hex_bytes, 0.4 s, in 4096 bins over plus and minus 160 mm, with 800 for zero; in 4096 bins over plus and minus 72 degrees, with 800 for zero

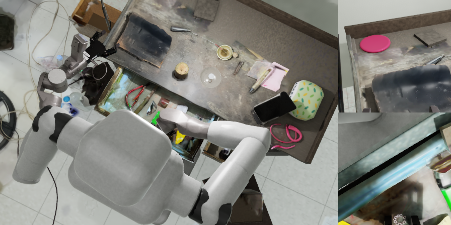R 3 1339 133, 0 100 0, -49 0 87, 22. L -228 1096 457, 66 29 70, 72 2 -69, 70. Camera 1259, 0 99 15, 100 0 0

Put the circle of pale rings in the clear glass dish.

7F180F7F67FC7FD800EB8800800800800800800000
